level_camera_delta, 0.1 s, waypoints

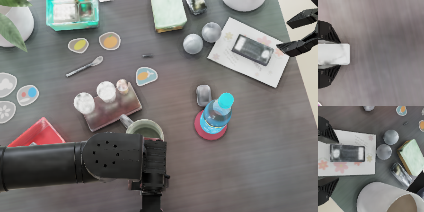R 332 848 423, -45 87 22, 45 0 89, 69. L -25 917 53, 0 100 0, -100 0 4, 40. Camera 967, 0 96 27, 100 0 0

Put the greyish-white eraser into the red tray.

R500500501500500500499 L501498500500499500460
